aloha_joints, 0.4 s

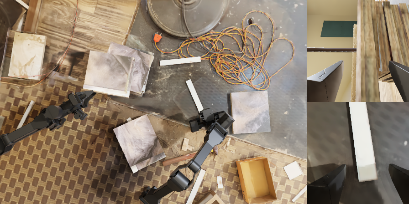R joints -4 130 99 -43 -24 -56, 497 -270 28, 28 38 -88, 82 -57 1, 56. L joints -22 13 4 9 -2 89, 237 215 203, 94 -35 0, 0 -1 -100, 59. Camera 320 -73 1537, 4 3 -100, 63 -78 0
[-0.385, 0.224, 0.075, 0.150, -0.029, 1.559, 0.68, -0.069, 2.276, 1.732, -0.751, -0.410, -0.970, 0.65]

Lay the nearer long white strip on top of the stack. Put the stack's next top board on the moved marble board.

[-0.278, 0.226, 0.078, 0.154, -0.036, 1.558, 0.66, -0.059, 2.320, 1.735, -0.712, -0.410, -0.977, 0.63]
